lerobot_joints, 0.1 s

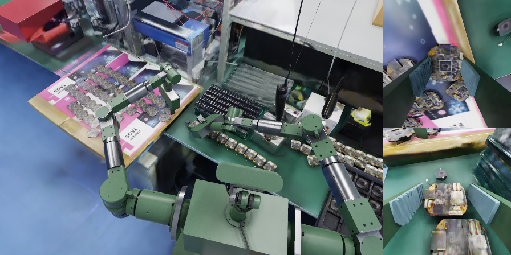R joints 4 113 -27 -55 77 25 43, 546 240 23, 43 63 -65, 82 -57 -1, 68. L joints 1 59 -11 -74 -86 100 4, 594 384 48, 1 0 -100, -73 -68 -1, 43. Camera -264 66 1119, 58 14 -80, 23 -97 0
{"right_j1.pos": 4.4, "right_j2.pos": 113.5, "right_j3.pos": -26.8, "right_j4.pos": -54.6, "right_j5.pos": 77.4, "right_j6.pos": 24.8, "right_j7.pos": 43.1, "right_grip.pos": 79, "left_j1.pos": 0.9, "left_j2.pos": 59.1, "left_j3.pos": -11.2, "left_j4.pos": -74.4, "left_j5.pos": -85.8, "left_j6.pos": 99.7, "left_j7.pos": 4.0, "left_grip.pos": 51}

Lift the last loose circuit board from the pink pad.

{"right_j1.pos": 6.9, "right_j2.pos": 112.5, "right_j3.pos": -23.6, "right_j4.pos": -55.2, "right_j5.pos": 83.4, "right_j6.pos": 27.9, "right_j7.pos": 39.5, "right_grip.pos": 79, "left_j1.pos": -1.3, "left_j2.pos": 59.1, "left_j3.pos": -11.8, "left_j4.pos": -74.1, "left_j5.pos": -87.4, "left_j6.pos": 101.8, "left_j7.pos": 3.9, "left_grip.pos": 35}
